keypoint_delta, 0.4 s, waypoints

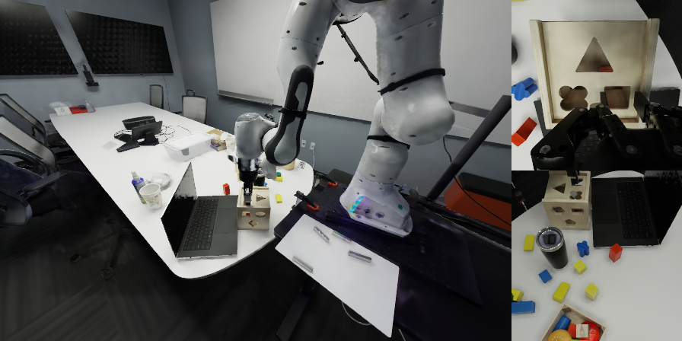R -21 474 512, 0 100 1, -2 1 -100, 39. Camera 628, 1 54 84, 100 -2 0

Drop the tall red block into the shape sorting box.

R479475532500500503499499494
